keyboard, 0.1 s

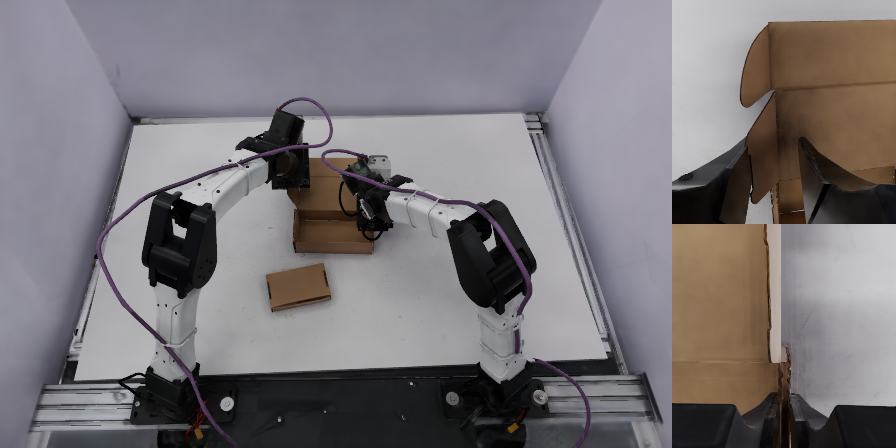R 70 928 564, 2 86 50, 100 -1 -2, 6. L -105 884 654, 14 83 55, 99 -14 -4, 33. Camera 969, -1 85 52, 100 1 0

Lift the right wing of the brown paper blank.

R> x6 L> d2 f1 w1 j3 x5
